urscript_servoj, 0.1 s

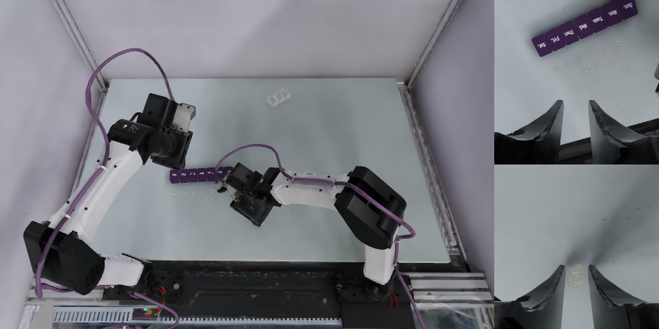R joints 58 108 68 -34 0 -1, 196 2 19, 15 24 -96, 85 -53 0, 23. L joints -20 77 74 -58 -1 0, 281 209 198, 46 -16 -87, -33 -94 0, 24. Camera -177 14 963, 51 2 -86, 1 -100 -1
servoj([1.0083, 1.8929, 1.1933, -0.5897, -0.0077, -0.0091]) # right
rq_move(186) # right
servoj([-0.3421, 1.3473, 1.2935, -1.0141, -0.0127, 0.0015]) # left
rq_move(182) # left

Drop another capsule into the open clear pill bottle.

servoj([1.0104, 1.8941, 1.1833, -0.5691, 0.0007, 0.0019]) # right
rq_move(189) # right
rq_move(181) # left
